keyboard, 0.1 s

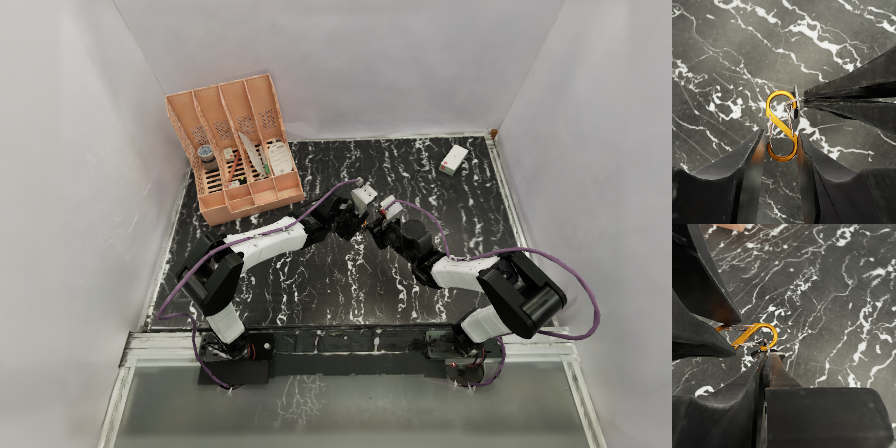R 70 847 488, -61 23 76, 78 1 63, 2. L 30 846 489, 59 64 50, 64 1 -77, 21. Camera 959, -3 86 50, 100 3 0

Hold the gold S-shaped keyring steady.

R> x2 L> a1 x21
